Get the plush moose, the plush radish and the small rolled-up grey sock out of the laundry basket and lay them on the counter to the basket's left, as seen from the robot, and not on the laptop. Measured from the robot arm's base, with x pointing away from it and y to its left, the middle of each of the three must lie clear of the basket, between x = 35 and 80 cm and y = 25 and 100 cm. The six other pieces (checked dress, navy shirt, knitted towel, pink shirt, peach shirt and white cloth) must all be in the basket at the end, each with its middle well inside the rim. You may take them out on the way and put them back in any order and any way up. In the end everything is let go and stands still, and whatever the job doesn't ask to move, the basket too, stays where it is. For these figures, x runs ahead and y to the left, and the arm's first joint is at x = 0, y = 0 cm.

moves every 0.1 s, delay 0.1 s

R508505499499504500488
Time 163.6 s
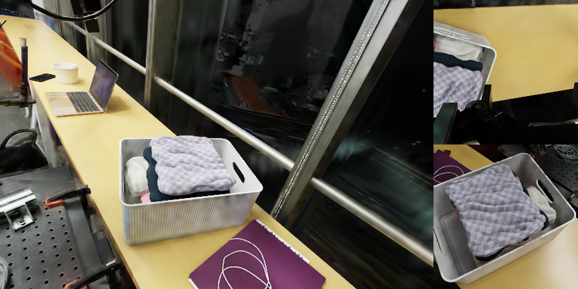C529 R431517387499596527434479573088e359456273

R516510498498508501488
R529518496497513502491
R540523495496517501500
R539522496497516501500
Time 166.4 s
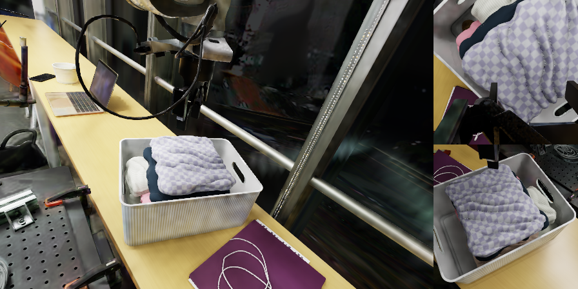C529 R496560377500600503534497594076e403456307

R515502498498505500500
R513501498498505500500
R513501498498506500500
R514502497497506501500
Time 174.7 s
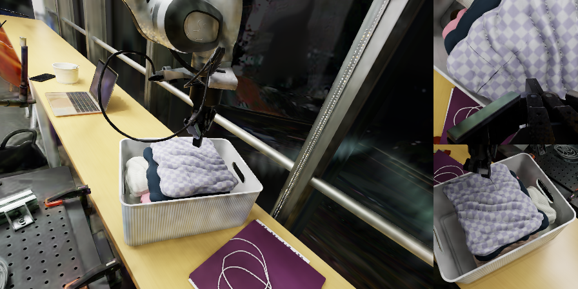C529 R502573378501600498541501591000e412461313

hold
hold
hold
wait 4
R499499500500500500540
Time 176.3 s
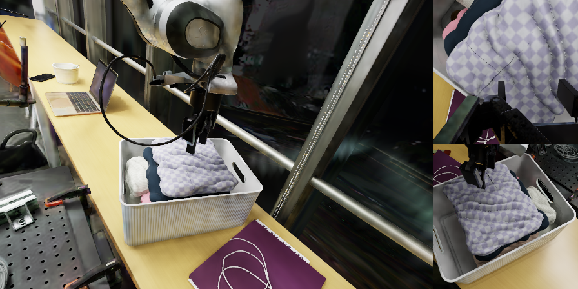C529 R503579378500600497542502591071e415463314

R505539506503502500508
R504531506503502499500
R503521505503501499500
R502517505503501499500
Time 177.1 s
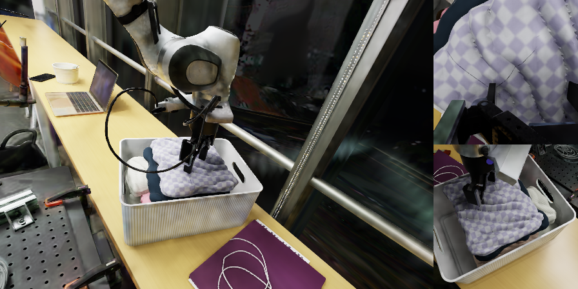C529 R504593378499600498543503590079e421468318

R500512503503501499500
R501513503503501499500
R501514504503501498500
R500511503503501498500
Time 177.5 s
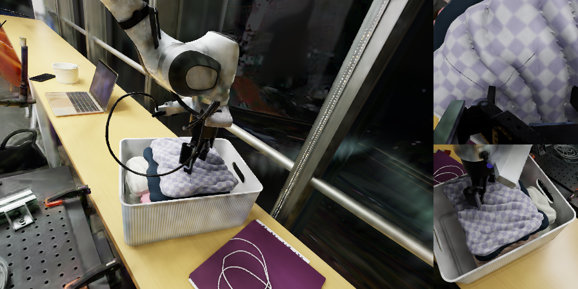C529 R504595378498600498543503590079e422469318

R500508503503501499500
R500505503
R500503503502501499500
R500502503503501498500
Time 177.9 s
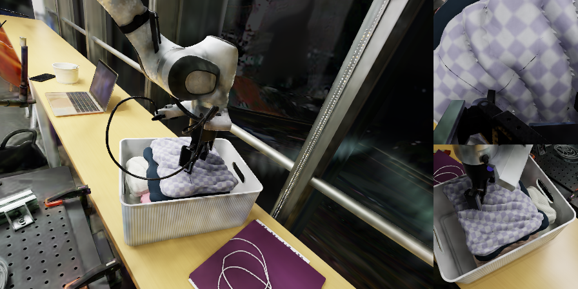C529 R504597378498600498543503590079e423469319

R500502503503501498500
R499503502
R499502500
hold
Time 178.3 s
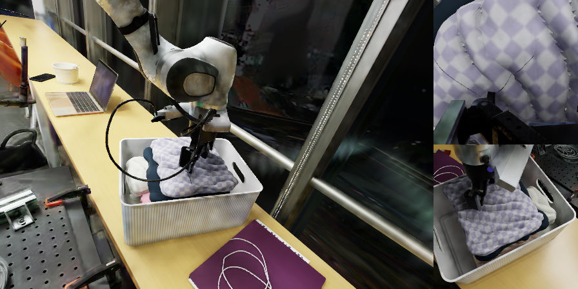C529 R504597379500600500544500590079e423469319

hold
R499498500
R499498500
R499498500
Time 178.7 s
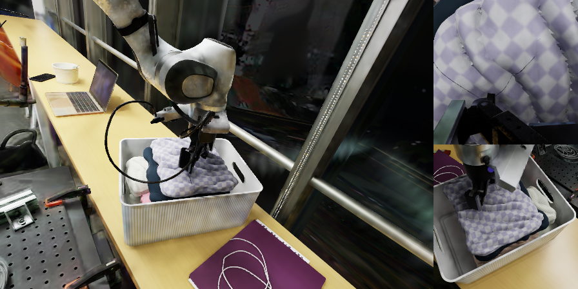C529 R504597379500600501544499590079e423469319

R499498500
R499498500
R499498500
R499498499
R499499499
R499499499499500501460
R499500499499500501460
R499500499499500501460
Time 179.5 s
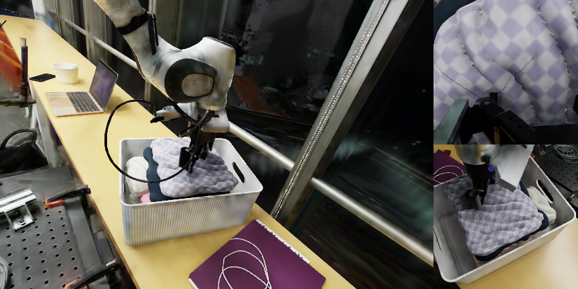C529 R504597379500600501544499590065e422469319

R499500499499500501460
R499500499499500501460
R500500500500500500460
R500499501500500500460
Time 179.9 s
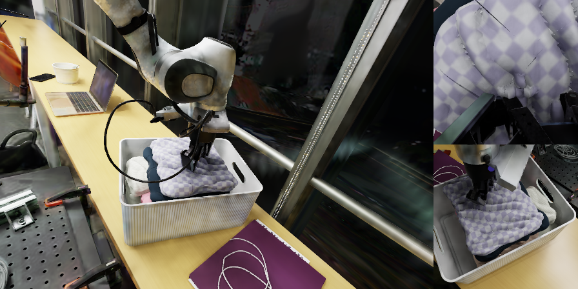C529 R504597379500600500544500590040e422469319

R500499501500500500460
R500499501500500500460
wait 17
R500491501
R500482501
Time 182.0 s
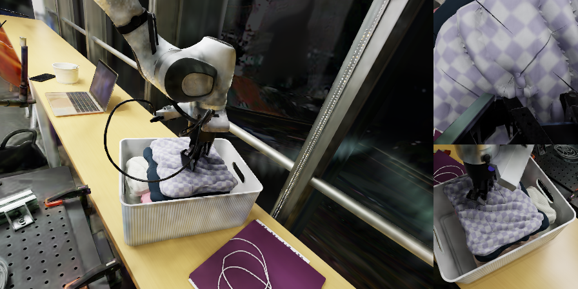C529 R504597379500600500544500590039e422469318

R500473500
R500467500
R498458497
R496453495
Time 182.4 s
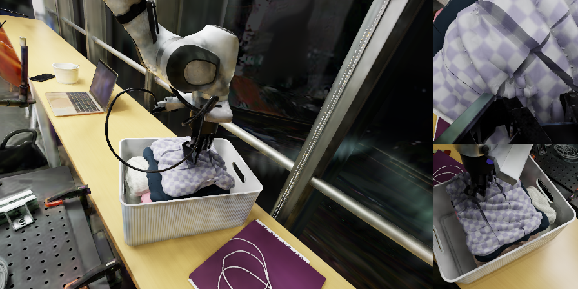C529 R504589380500600500544500590039e419466317

R488442495500498500490
R480435496
R482451496
R487470496
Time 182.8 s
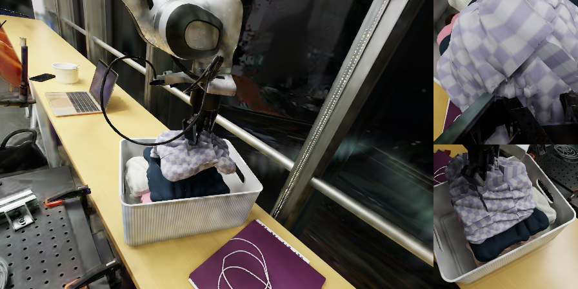C529 R501571380500600500543500590039e413462313

R493490495
R497503494
R498508494
R500506496
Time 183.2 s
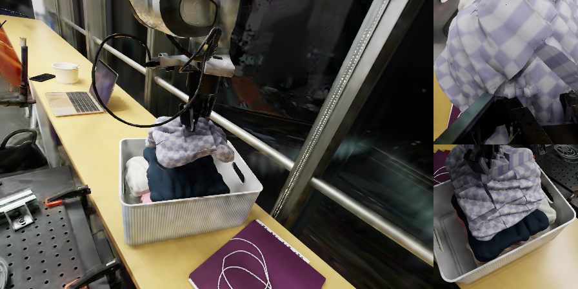C529 R498568379500600499543501590039e409460311

R503502498
R504499500
R504499501
R503499502
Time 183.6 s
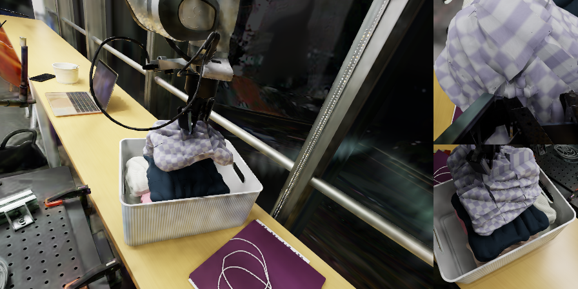C529 R499569378500600499543501590039e409460311

R502499502
hold
hold
hold
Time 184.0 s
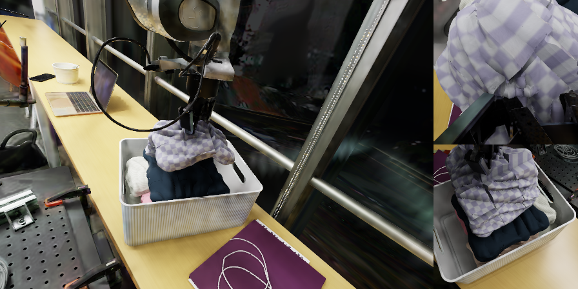C529 R499569379500600500542500591039e409460311

R492498513500499501490
R484497525500498501490
R477495536
R481495532
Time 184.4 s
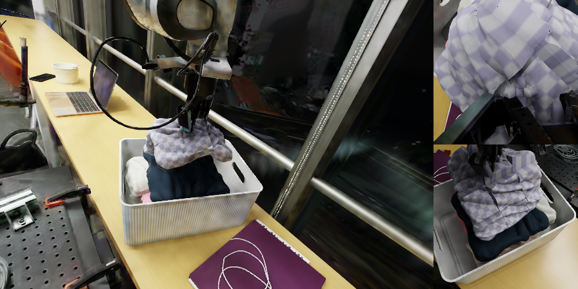C529 R496568384500600501540499592039e409460312

R481495534499500500490
R482497536
R480499540
R485500534
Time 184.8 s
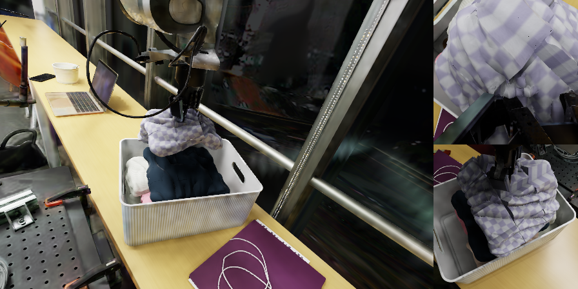C529 R489567394500600502537498593039e408460314

R484502535497501501490
R485502536497501501490
R482502540496501500490
R486502533496502500490
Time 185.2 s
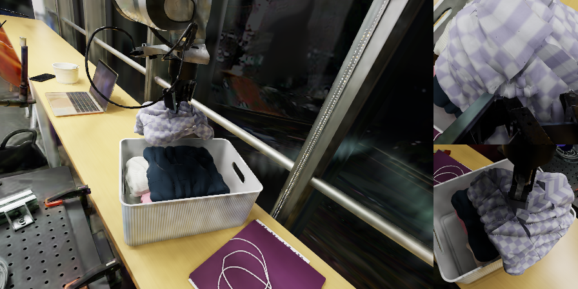C529 R483567405500600504536497593039e408461317

R485502534496501500490
R485502535496501500490
R484501538495501500490
R488502531495502500490
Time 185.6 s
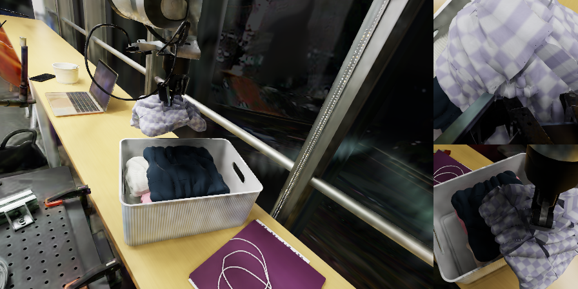C529 R477567416499600504534496594039e408463321

R487502533495502499490
R486503535495501499490
R484502540495501499490
R487502533495501499490
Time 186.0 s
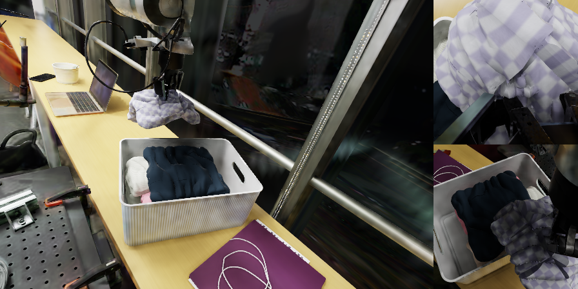C529 R471567426499600504533497594039e409465326

R487505535496502499490
R487508536496502499490
R485510539495501499490
R489510533495501499490
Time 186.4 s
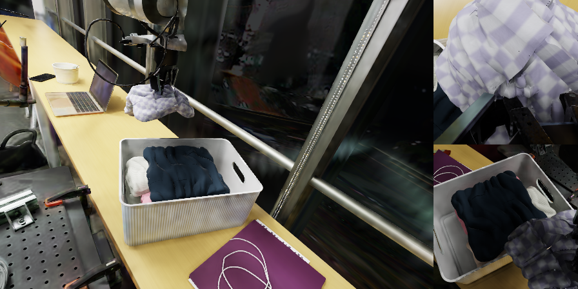C529 R465567436499600504531496595039e410469332

R490517532495501499490
R492525532496501499490
R492531533496501499490
R495528527496501498490
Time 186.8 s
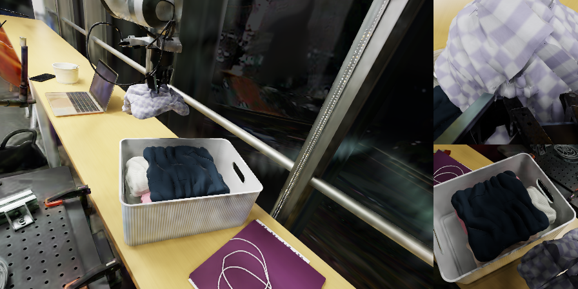C529 R460572445498600504529497596039e412474338

R498534523496501498490
R502539520496501497490
R504545519497501497490
R505539516498501497490
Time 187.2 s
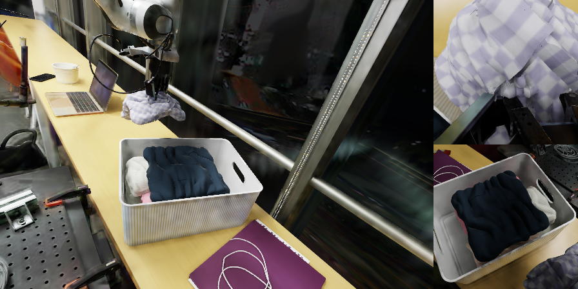C529 R458582450497600502527499596039e414480344

R507542514498501497490
R509544511498501497490
R510548510498501496490
R510540508498501496490
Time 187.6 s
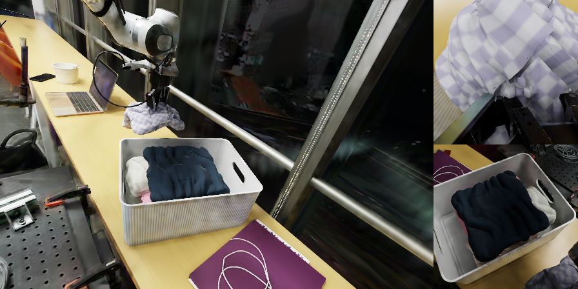C529 R459594453496600502527499596039e416487348

R510543507498500496490
R510544507498500496490
R510548506498499496490
R509541506498499496490
